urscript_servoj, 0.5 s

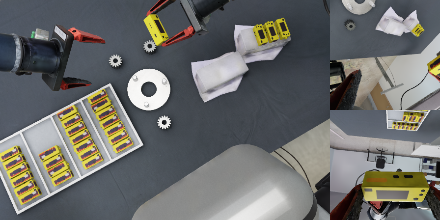R joints 48 122 -64 34 -37 138, 445 -129 372, 16 86 -48, -99 12 -12, 60. L joints -53 156 -96 -43 67 -75, 455 21 367, -23 -64 -73, 42 -74 52, 86. Camera 217 8 919, 15 -10 -98, -55 -84 0
servoj([0.8354, 2.1348, -1.1130, 0.5954, -0.6484, 2.4062]) # right
rq_move(79) # right
servoj([-0.9283, 2.7181, -1.6680, -0.7564, 1.1731, -1.3150]) # left
rq_move(3) # left

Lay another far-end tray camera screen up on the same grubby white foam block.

servoj([0.9186, 2.1623, -1.1051, 0.4770, -0.7630, 2.5993]) # right
rq_move(117) # right
servoj([-0.9791, 2.7618, -1.6928, -0.6999, 1.2532, -1.2881]) # left
rq_move(1) # left
